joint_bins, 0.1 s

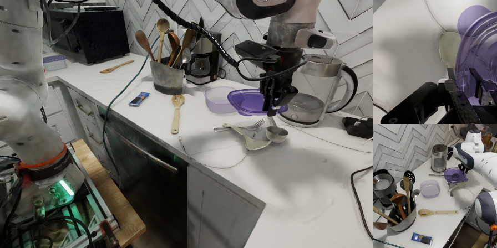R joints -23 21 -19 -88 6 110 -10, 517 -428 150, -2 -3 -100, 55 84 -3, 20. Camera 48 -600 413, 55 61 -58, 74 -67 0

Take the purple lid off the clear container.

119 134 127 136 131 126 119 0
